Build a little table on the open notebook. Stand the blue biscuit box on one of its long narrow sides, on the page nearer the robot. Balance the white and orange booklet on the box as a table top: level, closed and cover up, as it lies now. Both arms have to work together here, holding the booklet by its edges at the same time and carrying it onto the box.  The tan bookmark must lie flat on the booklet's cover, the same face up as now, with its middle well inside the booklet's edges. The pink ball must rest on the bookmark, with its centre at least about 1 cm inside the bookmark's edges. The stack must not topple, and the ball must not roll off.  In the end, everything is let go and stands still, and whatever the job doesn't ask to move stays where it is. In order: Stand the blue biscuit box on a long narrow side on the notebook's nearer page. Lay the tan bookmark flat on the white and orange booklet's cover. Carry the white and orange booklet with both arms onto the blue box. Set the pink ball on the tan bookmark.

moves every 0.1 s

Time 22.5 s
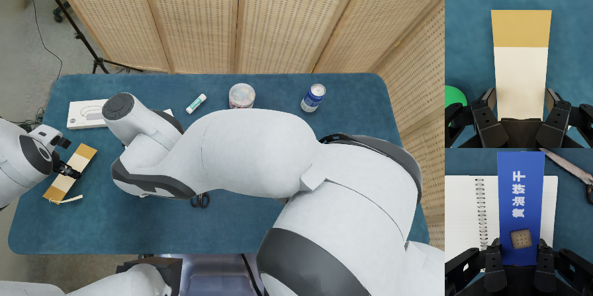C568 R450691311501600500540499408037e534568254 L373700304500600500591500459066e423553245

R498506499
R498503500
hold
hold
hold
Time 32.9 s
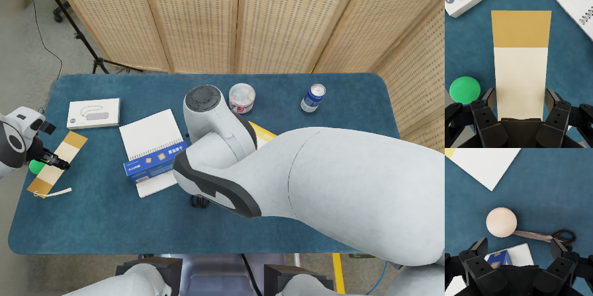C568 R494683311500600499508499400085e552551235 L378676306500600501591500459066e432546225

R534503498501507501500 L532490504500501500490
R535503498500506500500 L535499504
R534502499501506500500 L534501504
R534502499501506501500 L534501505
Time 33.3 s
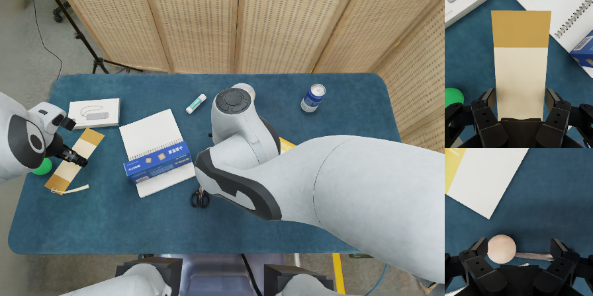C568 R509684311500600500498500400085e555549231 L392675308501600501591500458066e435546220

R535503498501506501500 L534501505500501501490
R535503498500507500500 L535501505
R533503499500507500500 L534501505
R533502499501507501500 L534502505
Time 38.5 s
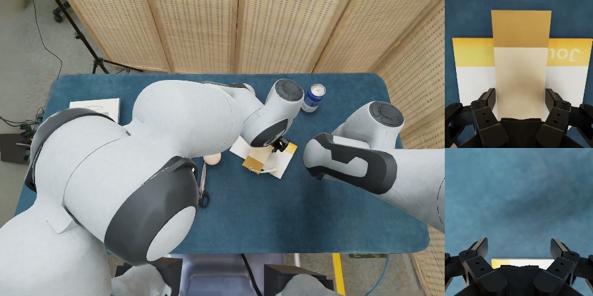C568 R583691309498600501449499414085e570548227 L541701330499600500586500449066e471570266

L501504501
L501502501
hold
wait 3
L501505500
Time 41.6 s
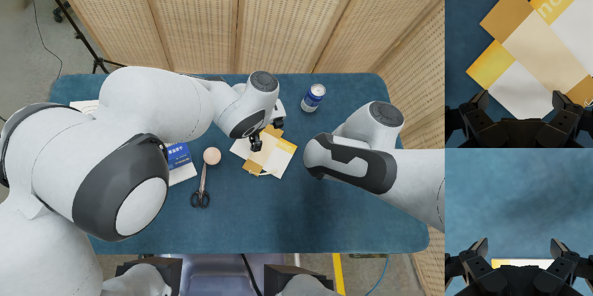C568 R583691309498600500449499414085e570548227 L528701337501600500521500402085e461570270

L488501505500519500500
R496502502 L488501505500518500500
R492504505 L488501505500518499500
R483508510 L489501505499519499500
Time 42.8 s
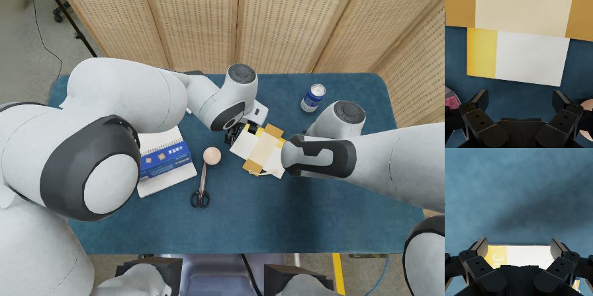C568 R570701316498600500449499414085e568552241 L516702343501600500457500410085e452570273

R498506503 L498501501499506499500
R499506501 L498502501499505500500
R499507501 L498504501500504500500
R499508501 L498505501500504500500
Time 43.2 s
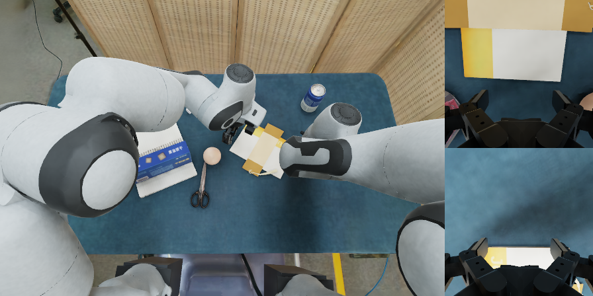C568 R570704317498600500449499414085e568553243 L515703343501600499451500413085e451571274

R499507502 L498505501500504500500
R500503501 L498503501
hold
hold
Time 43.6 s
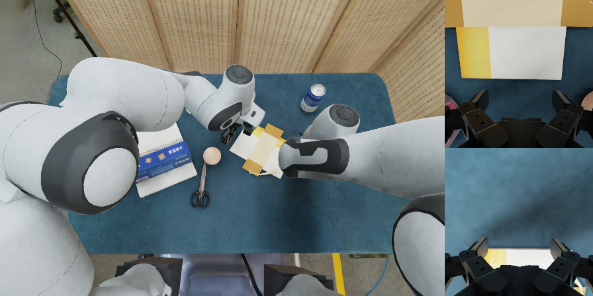C568 R570706317498600500449499414085e568555245 L514705343501600499448500414085e451572274

hold
R499505501 L501505500
R497510501 L501511500
R496514502 L502514500
R496514502501501500500 L502513501500501500500
R498509502 L501508501
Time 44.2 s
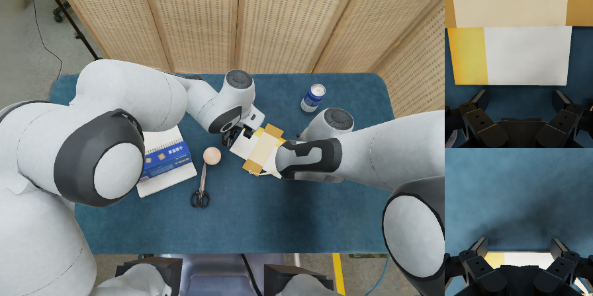C568 R569710317498600501448500415085e568557249 L515709343501600499447499415085e451575277

R499506501 L500505501
R499504501 L500505501
R499504501 L501505500
R498504502 L502503499
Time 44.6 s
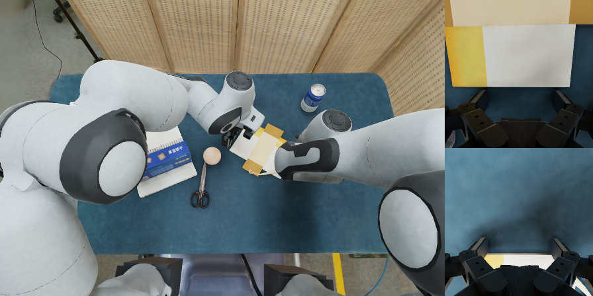C568 R569712317498600501448500415085e568558251 L515711343501600499447500415085e452576277

R497502502 L503502498
R496501503 L504501497
R495501503 L505501497
R496501502 L504502497
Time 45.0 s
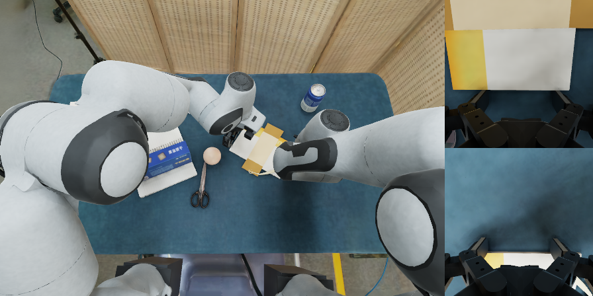C568 R568712318498600501448500415085e568558251 L516711343501600499447500415085e452576277

R496501503 L505502496
R495501504 L506502496
R493501504 L507502495
R494500504 L507500495
R494498504 L507499495
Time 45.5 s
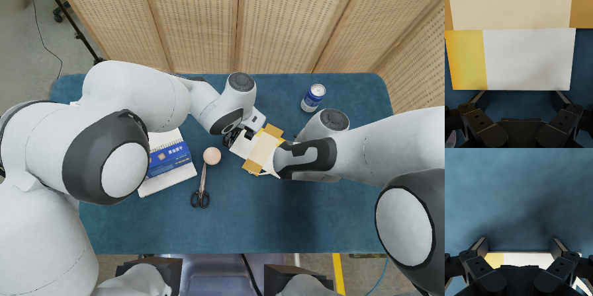C568 R568712318498600501448500415085e568558251 L516711343500600499447500415085e453575277

R494496504 L507497495
R494493504 L507494495
R494489504 L507489494
R494486503 L507486494
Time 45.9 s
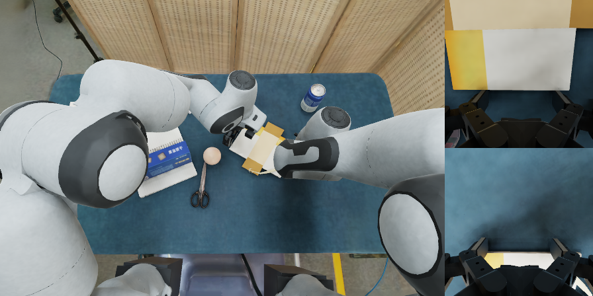C568 R568709318498600501448500415085e567557249 L516708343500600500447500415085e453574276

R494482503 L507483493
R494480503 L507482494
R494482503 L507484494
R494485502 L507486493
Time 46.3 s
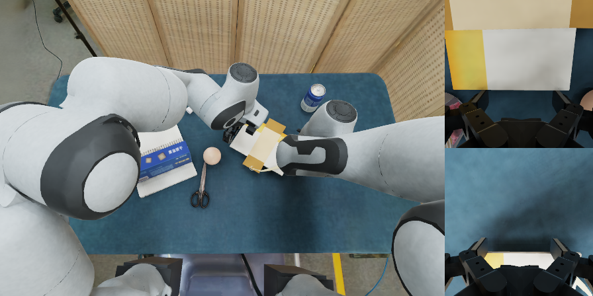C568 R568703318498600501448500415085e567553243 L516701343500600500447500415085e452571273

R494492502 L507493493
R494496503 L507497494
R494499503 L507500494
R494499503 L507500494
R494499503 L507500494
R494499504 L507500495
R494499504 L508500495
R494499504 L508500495
R494499504 L508500495
R494499504 L508500495
R494499504 L508500495
R494499504 L508500495
R494499504 L508500495
R492494503 L505495494
R489489503 L503490494
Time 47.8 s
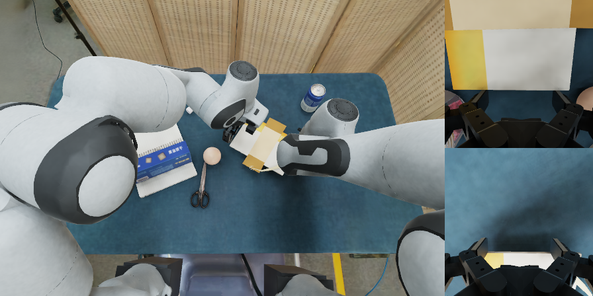C568 R567700318498600501448500415085e567552240 L515699343500600500447500415085e451569271

R485480502 L498481492
R482475500 L496476491
R482473499 L495474490
R482474500 L495475491
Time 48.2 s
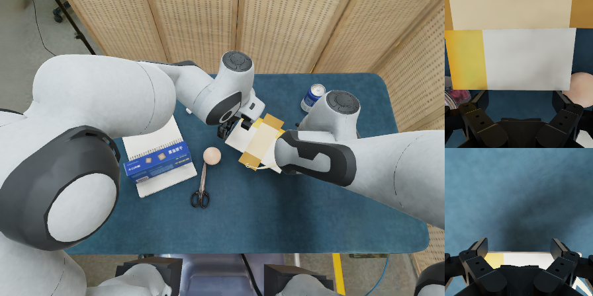C568 R563691317498600501448500414085e566549232 L511690342500600500447500415085e449563265

R481476500 L494476490499499498500
R480476500500499500500 L492477490
R477478501500498500500 L489479488499497498500
R477479501500497501500 L487481487499496499500
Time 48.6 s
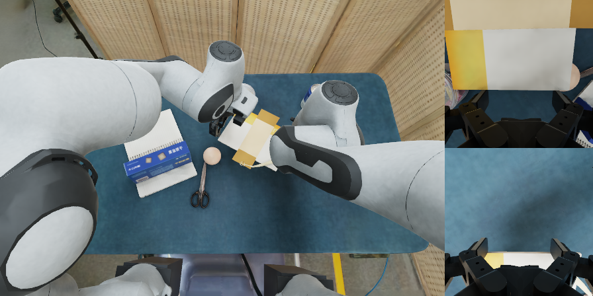C568 R557682317499600501450500413085e565547224 L504681340500600500450500414085e447557256

R474483502500496501500 L484485485499495499500
R473485502500495501500 L482487484499494499500
R471489503501493501500 L479491484499492498500
R470492504501493501500 L479493483499492498500
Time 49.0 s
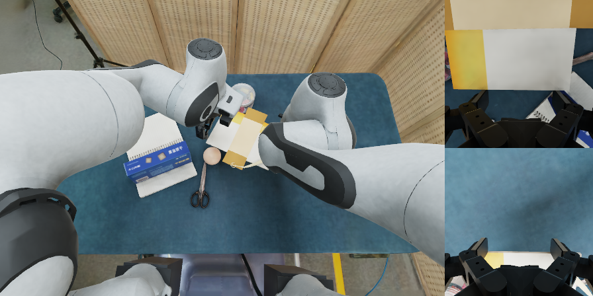C568 R548677317499600501459500409085e563546221 L493676336500600499458499409085e447552246

R470496504500493501500 L479497483500492498500
R469498505500492501500 L479498483500491499500
R469499506500491501500 L479499483500490499500
R469500505500491501500 L479500483500491498500
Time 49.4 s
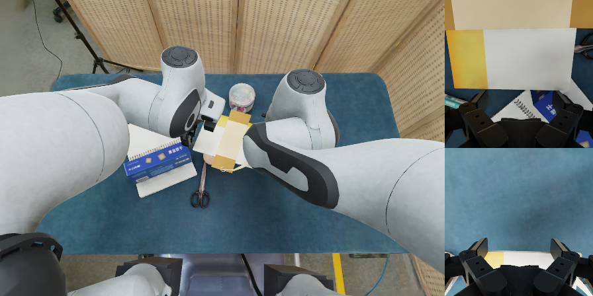C568 R538676318499600500471500404085e562547223 L481675329500600499470499405085e447548237

R468499505500492501500 L480500483500491498500
R468499505500492501500 L480500483500490498500
R467499505500491501500 L480499484500491499500
R467499504500491501500 L481499485501491499500
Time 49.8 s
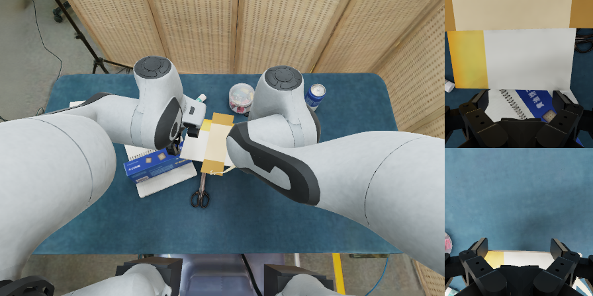C568 R527676320498600500484500401085e560548226 L469675323500600499483499401085e449547228

R467499504500492501500 L481500485501491499500
R467499504500492501500 L481500485500490498500
R466499504500491500500 L481499485500490498500
R465500504500491500500 L481499485500491499500
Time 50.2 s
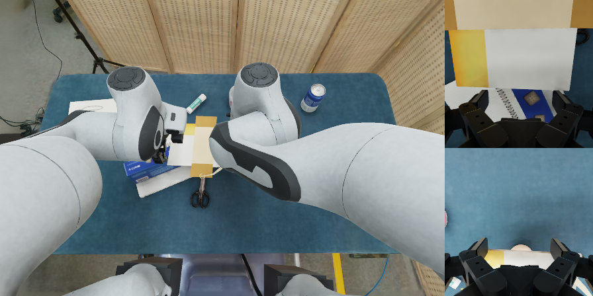C568 R516676321499600501497501400085e557549230 L458675317501600500497500400085e450546221

R465500503500491501500 L482499485501491499500
R465500503499492501500 L482499485501490499500
R464499503499492501500 L482499486501490499500
R464499502499491501500 L482499487500491499500
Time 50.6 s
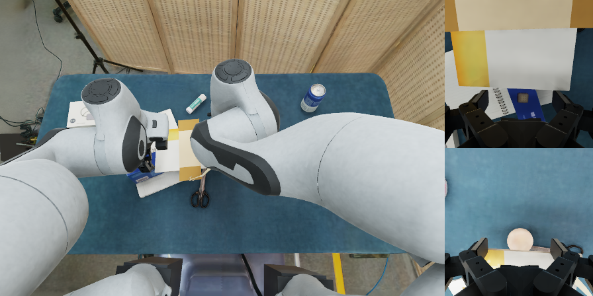C568 R504676323499600500511500401085e554551235 L448675311500600500510500400085e452546214

R464499502500491501500 L483499487500491499500
R464500501500492501500 L483499487500490499500
R463500501500492501500 L483498487501490499500
R463500501499491501500 L484498488501490498500
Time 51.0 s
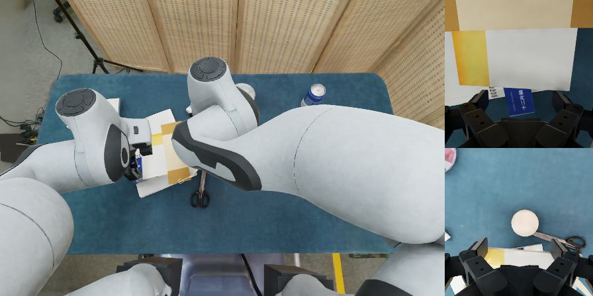C568 R492676324498600500524501403085e551553239 L438675305500600500523500403085e453546209

R463500501499491500500 L484499488500490499500
R462499500499491500500 L483499488500490499500
R463503500499492501500 L484501489500491499500
R467505499499494501500 L487503492501492499500
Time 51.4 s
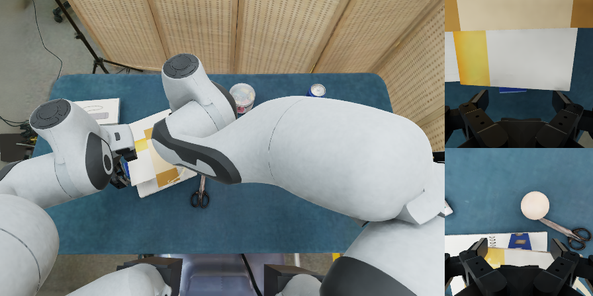C568 R480676325499600500536500407085e547556244 L429676299501600500536500407085e454547206

R476505498499496501500 L494504496501495499500
R483508497499497501500 L499507499501497500500
R487509496 L502510500
R487512497 L502512501500498499500
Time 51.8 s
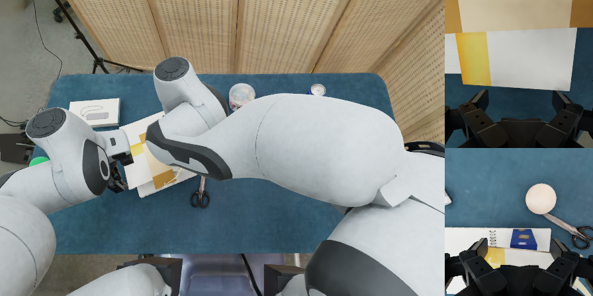C568 R476680325499600499540500408085e545559248 L426679297501600500539500408085e454546207

R488507498 L503507503
R491505497 L504504504
R492505496 L505504504
R492508496 L505507503
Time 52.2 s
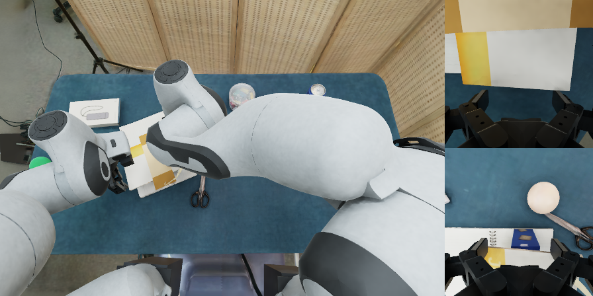C568 R475682326499600499540500408085e545560249 L425682297501600500540499408085e452546210

R491509496 L505508503
R491508496 L505507503
R492506496 L505506503
R492503496 L505503503
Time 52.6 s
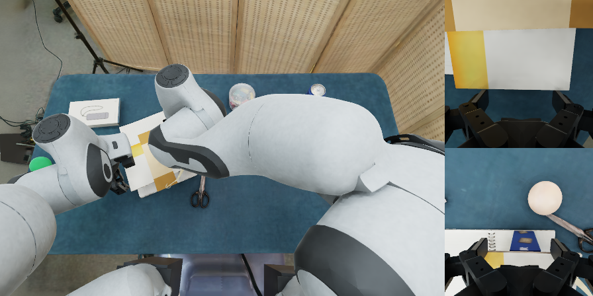C568 R475685326499600499540500408085e544561251 L425684297501600500540500408085e451546213

R492501496 L505501503
R492500496 L506500503
R492500496 L506500503
R492500496 L506500503
R492500496 L506500503
R492500496 L506500502
R492500496 L506500502
R492500496 L506500502
R492500496 L505500502
R492500496 L505500502
R492500496 L505500502
R492500496 L505500502
R495500497 L502500501
R498500499 L499500500
R501500500 L495500498
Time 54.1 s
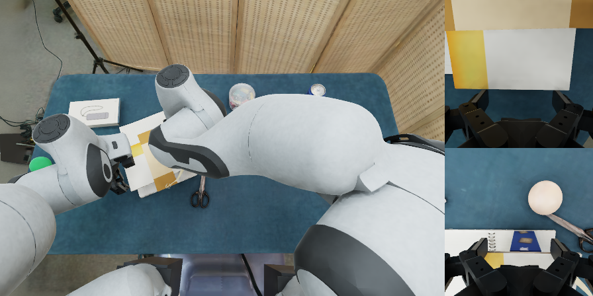C568 R475685326499600499540500408085e544561251 L425684297501600500540500408085e450546213

R505500501 L491500496
R512498502 L485496493
R516497503500499500500 L480493491
R522499496 L475487488
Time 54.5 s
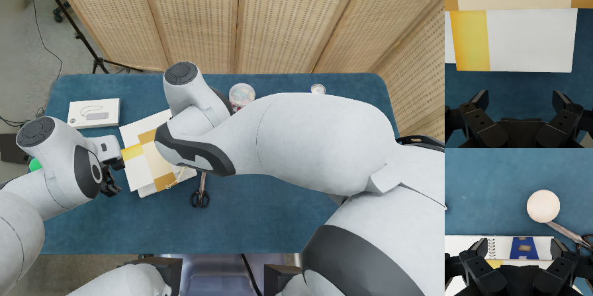C568 R480685327499600499540500408085e546560249 L418682295502600501540500408085e451546211

R526502488 L473484486
R528505484501500500500 L471482486
R527506485 L472482486
R519515490 L472483487
